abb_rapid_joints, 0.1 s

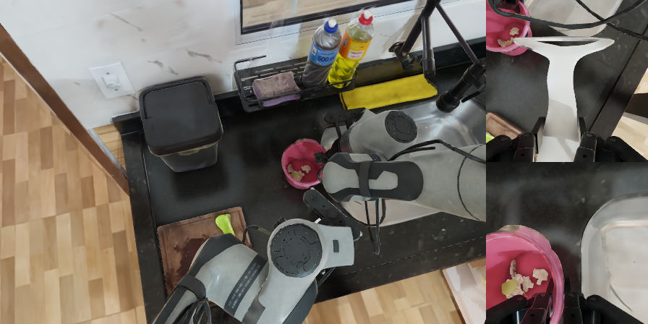R joints -22 20 22 -137 9 171 -10, 568 -288 70, 27 13 -95, -1 -99 -14, 13. L joints -26 -2 -26 -140 -6 154 11, 336 -128 205, 14 -25 -96, -86 -50 0, 41. Camera 221 41 1033, 38 -10 -92, -24 -97 0
T_ROB_R: MoveAbsJ [-21.5,19.9,21.8,-136.9,9.0,170.5,-10.3], vmax, fine, tool0;
T_ROB_R: g_MoveTo 12.5;
T_ROB_L: MoveAbsJ [-26.1,-2.4,-25.8,-140.0,-5.6,153.7,11.3], vmax, fine, tool0;
T_ROB_L: g_MoveTo 41.4;

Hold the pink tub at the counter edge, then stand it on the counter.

T_ROB_R: MoveAbsJ [-21.8,19.9,22.0,-136.9,9.0,170.4,-10.8], vmax, fine, tool0;
T_ROB_R: g_MoveTo 52.8;
T_ROB_L: g_MoveTo 2.4;
